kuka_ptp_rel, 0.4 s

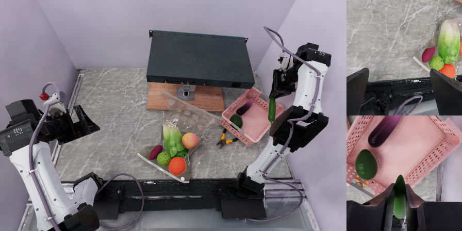R joints -25 113 121 -80 -8 -16, 366 -464 220, 34 0 -94, -12 -99 -4, 15. L joints 30 52 70 -78 33 6, 175 304 260, 64 -27 -72, 11 -90 43, 88. Camera -122 9 855, 52 -3 -86, -2 -100 2

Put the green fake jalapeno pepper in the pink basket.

R: PTP_REL {A1 3.61, A2 11.20, A3 5.49, A4 5.26, A5 5.73, A6 13.67}
R: GRIP(0.0)
L: GRIP(88.2)
